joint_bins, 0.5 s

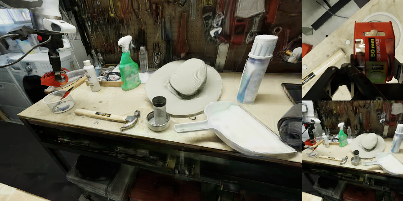R joints -1 -4 -9 -126 6 112 26, 466 -52 167, -18 16 -97, 64 77 1, 56. Camera 67 -585 379, 78 27 -56, 28 -96 -7

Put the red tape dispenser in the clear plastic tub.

135 138 135 119 137 143 139 46
